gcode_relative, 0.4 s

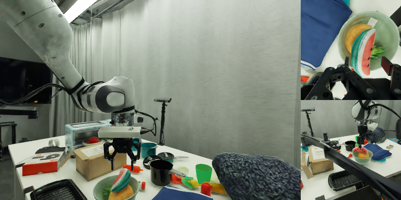R 522 56 149, 0 0 -100, -68 74 0, 70. Camera 192 -406 429, 72 69 -3, 69 -72 1

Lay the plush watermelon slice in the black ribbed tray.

G91 G1 X-0.1 Y-0.7 Z-31.9 A0.0 B-0.2 C-0.6 S70.1
